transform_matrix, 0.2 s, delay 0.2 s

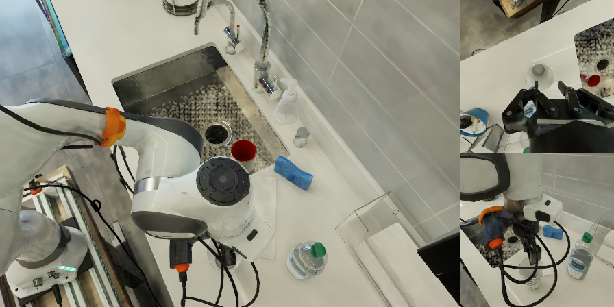R 395 -263 165, 1 1 -100, 42 91 1, 57. Camera 314 -414 895, 24 40 -88, 86 -52 0
matrix: -0.906 0.424 0.008 0.395 0.424 0.906 0.007 -0.263 -0.004 0.010 -1.000 0.165; gripper: 0.057

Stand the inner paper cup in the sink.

matrix: -0.906 0.424 0.002 0.387 0.424 0.905 0.003 -0.270 0.000 0.004 -1.000 0.157
